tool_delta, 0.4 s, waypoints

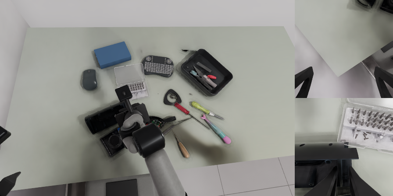R -19 570 165, -24 82 52, 90 -1 44, 17. L -257 347 -10, -4 94 33, 81 22 -54, 90. Camera 607, 9 93 36, 100 -10 0

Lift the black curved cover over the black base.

R502498500502501499483 L500500500500500500499
